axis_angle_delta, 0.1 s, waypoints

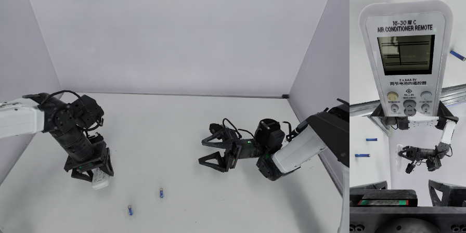R 273 -89 158, -15 99 2, 1 -2 100, 80. L 211 203 124, -5 -32 -94, 15 -94 31, 50. Camera -165 1 671, 76 0 -66, 1 -100 2

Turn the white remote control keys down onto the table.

right position: 0.0 0.0 0.0; rotation: -0.22 0.16 -0.96 0.7; gripper: 8.0
left position: -0.9 -5.0 4.0; rotation: -0.94 0.04 -0.34 21.2; gripper: 4.0
